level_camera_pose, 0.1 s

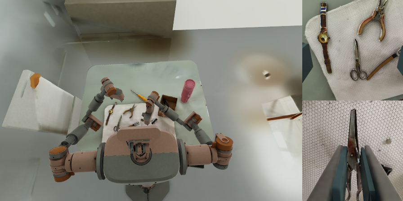R -11 1268 520, -1 100 1, 30 0 95, 10. L -247 1091 611, 5 99 14, 96 0 -29, 71. Camera 1334, 0 88 48, 100 0 0
R497817380499600501530500595010 L438773403505599514596500471071

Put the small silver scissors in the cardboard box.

R505807388496600505553498585000 L437785398503600509596500473056
